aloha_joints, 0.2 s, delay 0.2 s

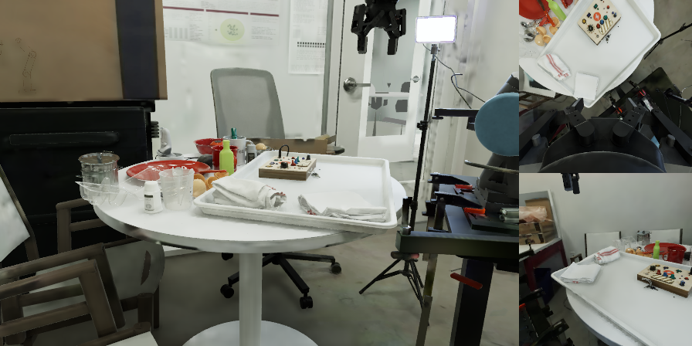R joints -204 -116 116 -89 -90 19, 330 -1 372, 0 0 -100, -68 -74 0, 85. Camera 264 986 320, 33 -91 -25, -94 -34 1
[-3.561, -2.033, 2.017, -1.551, -1.574, 0.323, 1.00]

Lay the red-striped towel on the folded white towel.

[-3.424, -1.899, 2.018, -1.688, -1.574, 0.329, 1.00]
